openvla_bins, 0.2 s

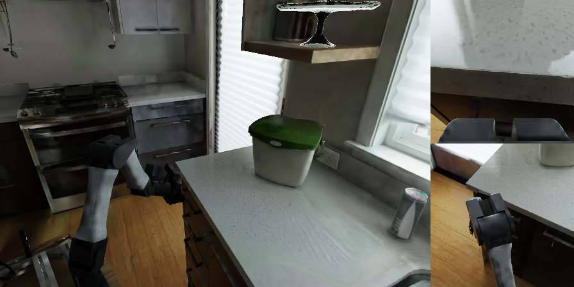R -145 251 1105, 76 21 62, 52 39 -76, 0. Camera 603, 1 -90 -44

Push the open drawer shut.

126 127 126 128 128 128 0
